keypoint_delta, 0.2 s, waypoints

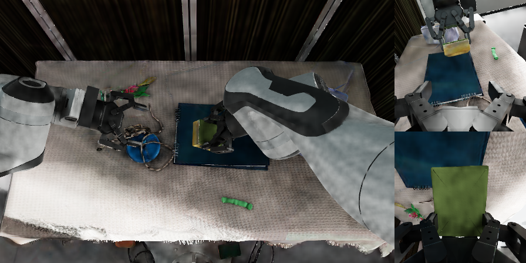R 28 701 271, -65 76 2, -2 1 -100, 58. L -140 676 281, 88 48 -6, -16 18 -97, 85. Camera 851, 1 93 37, 100 -1 0

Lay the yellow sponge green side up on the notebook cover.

R493508500533524458534523538 L499482498477531499490523504
